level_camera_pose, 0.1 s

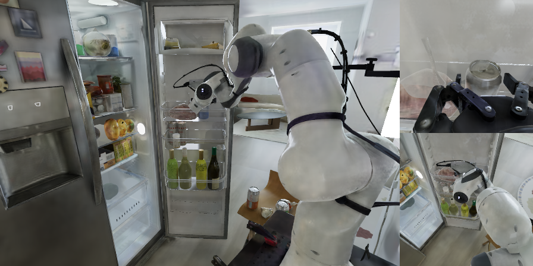R 22 204 1192, 0 29 96, 100 -1 0, 83. Camera 1384, 0 32 95, 100 0 0
R505551548500529596600499500083

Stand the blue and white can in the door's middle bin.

R505551551501529596600500499083
